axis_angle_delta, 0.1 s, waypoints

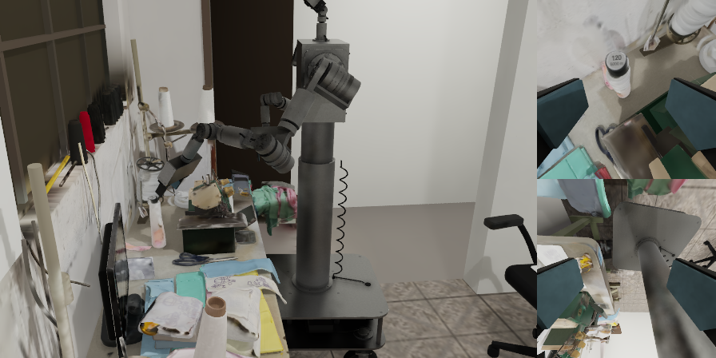R 221 -254 156, -5 35 -94, -99 -13 0, 81. L 582 342 232, 52 -27 -81, -46 -89 0, 75. Base. Camera 236 1916 841, -1 -94 -34, -100 1 0

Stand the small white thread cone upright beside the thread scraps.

right position: 0.0 0.0 0.1; rotation: -0.21 -0.31 0.92 0.3; gripper: 8.2
left position: 1.5 0.1 -1.1; rotation: 0.60 0.09 0.80 0.6; gripper: 7.6
